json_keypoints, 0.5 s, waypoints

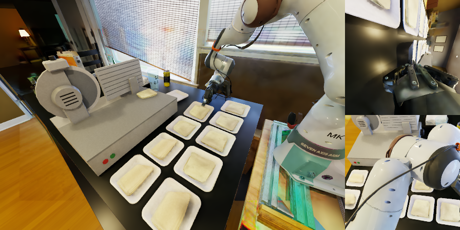R 460 -174 37, 0 86 -51, 3 51 86, 9. Camera 198 494 473, 50 -63 -59, -80 -60 -4
{"arm": {"points": [459.6, -277.0, 97.5, 459.4, -180.7, 24.4, 460.2, -166.3, 49.1]}}

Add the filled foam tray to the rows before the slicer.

{"arm": {"points": [458.2, -269.9, 93.0, 459.0, -182.8, 9.3, 459.2, -165.7, 31.9]}}
